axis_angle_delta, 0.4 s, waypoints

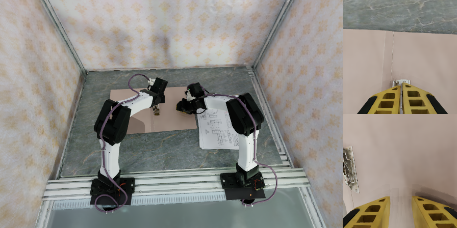R 401 -37 22, 27 56 -78, 1 -81 -58, 24. L 462 104 75, 65 6 -76, 8 -100 -1, 0. Camera -185 46 914, 53 -3 -85, -5 -100 1

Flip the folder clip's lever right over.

right position: -1.3 -0.8 -2.5; rotation: -0.63 0.77 -0.10 5.0; gripper: 2.4
left position: 1.1 0.7 -3.2; rotation: -0.04 0.99 -0.16 9.5
